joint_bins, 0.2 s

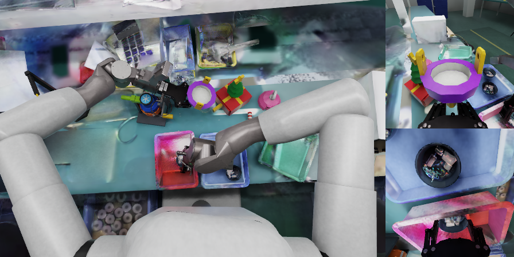R joints 94 10 -122 -112 -73 -40 24, 236 68 50, 5 30 -95, -99 16 0, 61. L joints -90 34 125 -70 -80 -26 -62, 425 17 177, -24 -90 -36, -97 26 0, 20. Camera 138 3 855, 27 4 -96, 1 -100 -4

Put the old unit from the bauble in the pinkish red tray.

126 127 127 130 126 128 128 72 128 128 128 128 128 128 128 0
